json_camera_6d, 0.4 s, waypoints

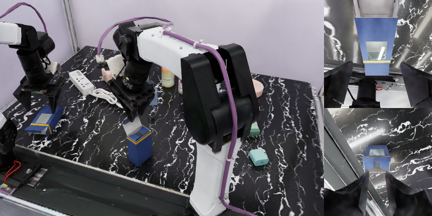R -75 15 750, -29 55 78, 67 -46 58, 30. L -402 -3 913, 1 74 67, 99 7 -9, 86. Camera 651, 0 -78 -63
{"right": {"position": [-0.075, 0.015, 0.750], "rotation": [-0.681, -0.692, 0.238, 0.672, -0.463, 0.578], "gripper": 0.030}, "left": {"position": [-0.402, -0.003, 0.913], "rotation": [0.114, -0.666, 0.737, 0.993, 0.072, -0.088], "gripper": 0.086}}

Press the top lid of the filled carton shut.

{"right": {"position": [-0.117, -0.007, 0.781], "rotation": [-0.677, -0.706, 0.209, 0.669, -0.470, 0.576], "gripper": 0.029}, "left": {"position": [-0.402, -0.002, 0.913], "rotation": [0.113, -0.665, 0.738, 0.994, 0.071, -0.087], "gripper": 0.086}}
